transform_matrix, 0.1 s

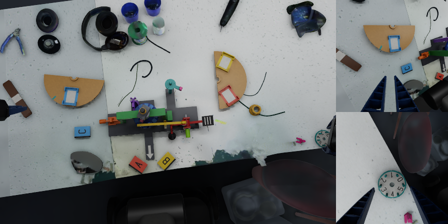R 228 -618 32, -10 -21 -97, -91 42 0, 72. L 414 364 177, 20 -36 -91, -28 -91 30, 15. Camera 241 -57 859, 17 -2 -99, -11 -99 0
right matrix: -0.405 -0.909 -0.100 0.228 -0.883 0.417 -0.215 -0.618 0.237 0.002 -0.971 0.032; gripper: 0.072
left matrix: 0.938 -0.284 0.200 0.414 -0.198 -0.911 -0.363 0.364 0.285 0.301 -0.910 0.177; gripper: 0.015

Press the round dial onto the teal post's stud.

right matrix: -0.406 -0.909 -0.096 0.229 -0.883 0.417 -0.214 -0.619 0.235 -0.002 -0.972 0.027
left matrix: 0.938 -0.283 0.200 0.414 -0.197 -0.910 -0.364 0.364 0.285 0.302 -0.910 0.177
